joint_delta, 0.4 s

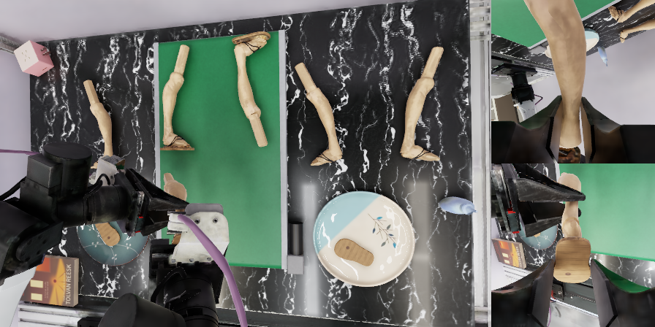R joints 39 99 109 -61 0 50, 311 -10 284, 48 40 -78, -6 -88 -48, 42. L joints -23 121 121 -75 32 -88, 370 21 221, 0 -57 -82, 88 -40 27, 20. Camera 453 -198 705, -1 20 -98, -1 -98 -20

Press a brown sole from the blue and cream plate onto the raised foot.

R500516486532507486458 L500499498502500499480
